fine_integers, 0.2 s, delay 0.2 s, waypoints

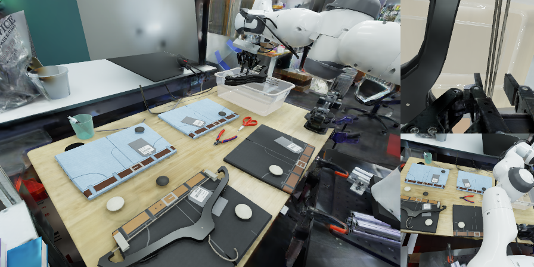R 684 -470 175, 10 -14 -98, 99 -11 12, 32. Camera 308 608 481, 42 -71 -56, -83 -55 7
68429,-47047,17476,22178,19691,-254,3242

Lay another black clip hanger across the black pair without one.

68317,-46938,17558,22218,19664,-331,3192
